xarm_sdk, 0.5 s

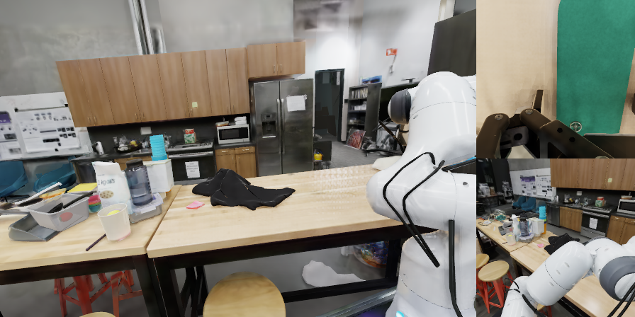R 367 -623 3, 0 0 -100, 16 99 0, 88. Camera -216 455 451, 94 -24 -25, -27 -96 -9
arm.set_servo_cartesian([367.4, -623.4, 2.8, 179.8, 0.0, 170.7])
arm.set_gripper_position(850)

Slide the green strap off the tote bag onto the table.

arm.set_servo_cartesian([367.0, -623.9, 2.1, 179.8, -0.1, 170.9])
arm.set_gripper_position(465)
